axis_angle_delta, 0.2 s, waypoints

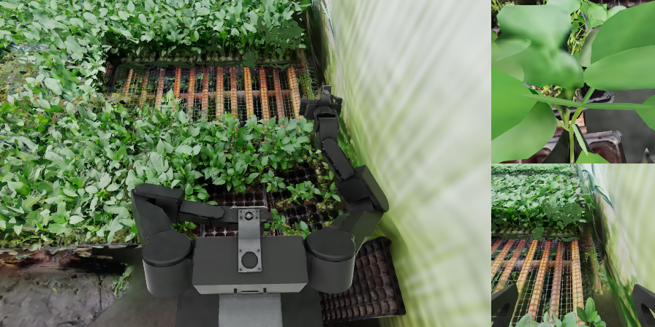R 604 -271 409, 98 -1 -21, -1 -100 1, 99. L 204 -85 127, -4 -76 -64, -100 5 -1, 3. Camera -184 8 1218, 53 -1 -85, -2 -100 -1

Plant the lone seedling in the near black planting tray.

right rotation: 0.70 0.68 -0.21 0.1
left position: -0.2 0.2 -0.6; rotation: -0.85 0.36 0.39 0.5; gripper: 0.0
